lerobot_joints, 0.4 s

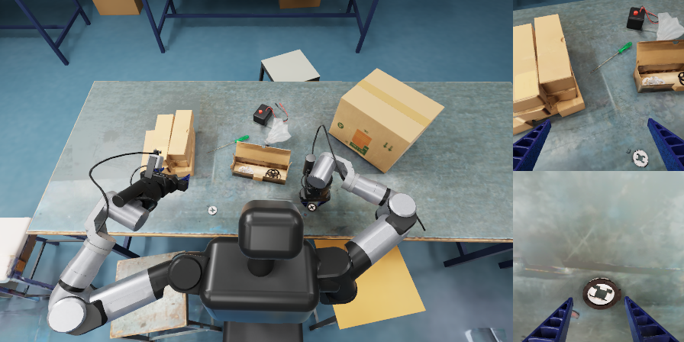R joints -76 -73 58 -115 -94 92 -32, 320 -223 25, 1 0 -100, 6 -100 0, 54. L joints 67 79 102 -139 109 50 73, 345 314 264, 79 -23 -57, -27 -96 2, 103. Camera -123 -6 1112, 49 2 -87, 2 -100 -2
{"right_j1.pos": -76.1, "right_j2.pos": -73.2, "right_j3.pos": 58.0, "right_j4.pos": -115.1, "right_j5.pos": -94.1, "right_j6.pos": 91.5, "right_j7.pos": -32.2, "right_grip.pos": 52, "left_j1.pos": 67.3, "left_j2.pos": 78.6, "left_j3.pos": 101.6, "left_j4.pos": -139.0, "left_j5.pos": 108.7, "left_j6.pos": 50.1, "left_j7.pos": 72.7, "left_grip.pos": 100}

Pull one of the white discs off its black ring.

{"right_j1.pos": -77.3, "right_j2.pos": -74.1, "right_j3.pos": 61.8, "right_j4.pos": -115.4, "right_j5.pos": -94.0, "right_j6.pos": 88.6, "right_j7.pos": -32.7, "right_grip.pos": 52, "left_j1.pos": 67.3, "left_j2.pos": 78.6, "left_j3.pos": 101.6, "left_j4.pos": -139.0, "left_j5.pos": 108.7, "left_j6.pos": 50.1, "left_j7.pos": 72.7, "left_grip.pos": 100}
